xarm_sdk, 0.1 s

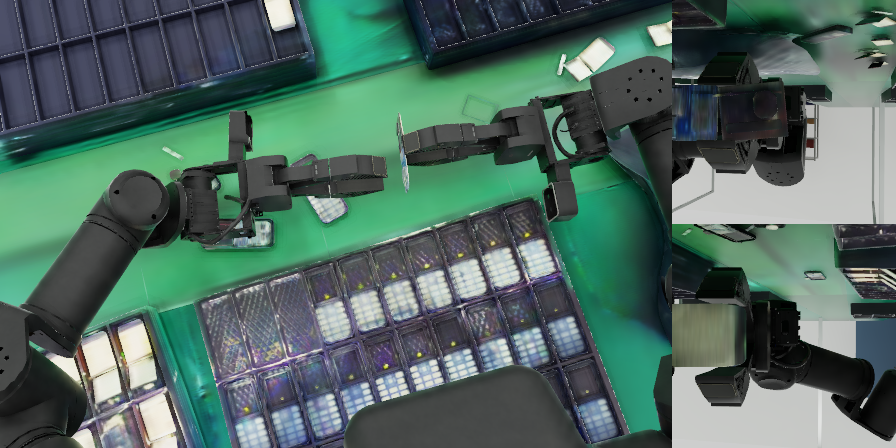R 424 -123 169, 14 99 1, -1 -1 100, 37. L 400 -72 170, -18 -98 -1, 0 -1 100, 53. Camera 152 59 1030, 22 -6 -97, -27 -96 0
right.set_servo_cartesian([423.5, -123.1, 169.0, 89.4, 0.3, 171.8])
right.set_gripper_position(295)
left.set_servo_cartesian([400.0, -71.6, 170.4, 90.5, 0.0, -10.3])
left.set_gripper_position(420)

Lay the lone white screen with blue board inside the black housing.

right.set_servo_cartesian([423.8, -123.0, 169.2, 89.4, 0.3, 171.9])
right.set_gripper_position(211)
left.set_servo_cartesian([399.4, -76.4, 171.0, 90.5, -0.2, -10.4])
left.set_gripper_position(422)
